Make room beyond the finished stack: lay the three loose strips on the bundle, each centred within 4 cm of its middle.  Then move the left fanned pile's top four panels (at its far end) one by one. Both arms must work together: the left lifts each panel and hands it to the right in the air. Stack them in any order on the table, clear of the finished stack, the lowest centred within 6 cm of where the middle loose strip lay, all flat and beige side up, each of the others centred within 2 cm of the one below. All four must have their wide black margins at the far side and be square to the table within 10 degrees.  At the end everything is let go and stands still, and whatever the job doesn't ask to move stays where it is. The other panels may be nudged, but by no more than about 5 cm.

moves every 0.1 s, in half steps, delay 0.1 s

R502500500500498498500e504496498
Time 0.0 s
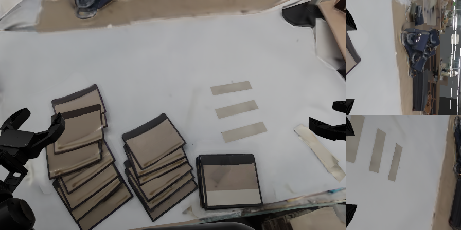C563 R602632322460560569587501549095e614640221 L411629323515525596599498485095e433660208

R506502502497496492500e516486497
R512506503494492481500e532468497
R514508505492488473500e545452494
R511512507489482467500e555436495
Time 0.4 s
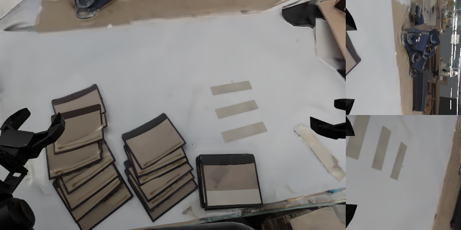C563 R603632322463565566585495553095e618636221 L411629323515525596599498485095e433660208

R511514511487478463500e560420503
R507518515483472458500e561406511
R499524516482468456500e556394521
R489528517482464456500e549386532
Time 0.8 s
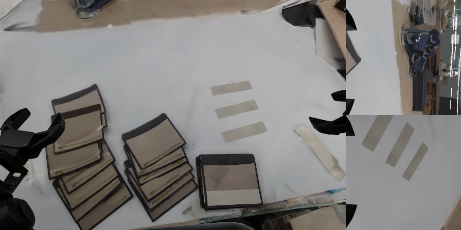C563 R605634325472579554570478568095e629619222 L411629323515525596599498485095e433660208

R476534518479460458500e538382547
R464542519477458458500e525380564
R450552516477456462500e510384577
R439562509477454466500e495394584
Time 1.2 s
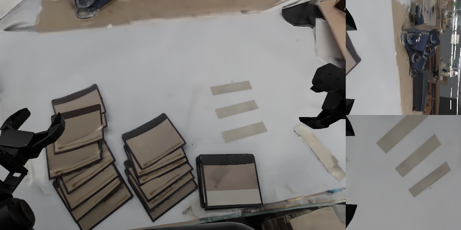C563 R599640330485592537539472588095e636596233 L411629323515525596599498485095e433660208

R431568504476454472500e480408593
R422572497476454476500e466422597
R423576487476458480500e456436595
R424576477477460484500e450452588
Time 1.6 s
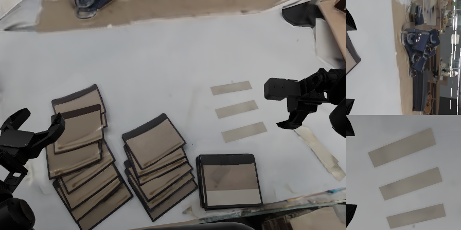C563 R583653330494598518503482598095e632578251 L411629323515525596599498485095e433660208

R428572474479464488500e449466580
R436566471481470492500e450478570
R448554474484476495500e457486555
R464542477488484495500e467494539
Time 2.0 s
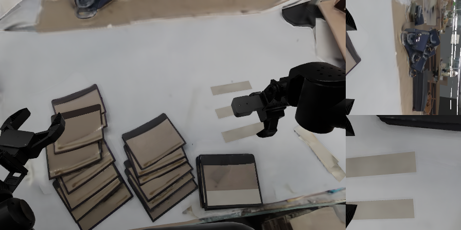C563 R569666326498600504478496598095e622571266 L411629323515525596599498485095e433660208

R479526484494490498500e480498524
R491512493e491498509
R498504498
hold
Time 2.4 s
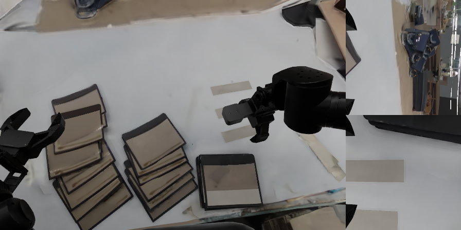C563 R565671323500600500472500596095e618570271 L411629323515525596599498485095e433660208

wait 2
R506508502500502500487
R510516503500502500487
R508516501498500500488
R508516501498500500481
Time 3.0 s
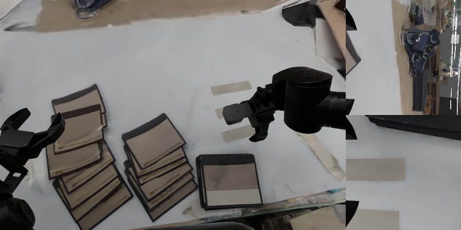C563 R566672324500600500473500596085e618570271 L411629323515525596599498485095e433660208

R510516503500500500486
R510518501500500498490
R506512501
R506512501500500500489
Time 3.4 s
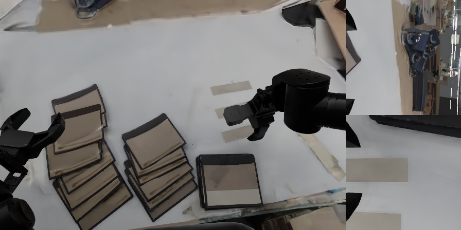C563 R567675324500600500473500596069e618571271 L411629323515525596599498485095e433660208

R506512501500500500489
R506514501500500500491
R506512501
R504510500
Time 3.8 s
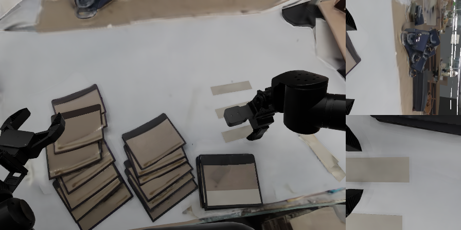C563 R568677324500600500472500596058e618572272 L411629323515525596599498485095e433660208

R504510500
R502510498
R502510498
R502510498
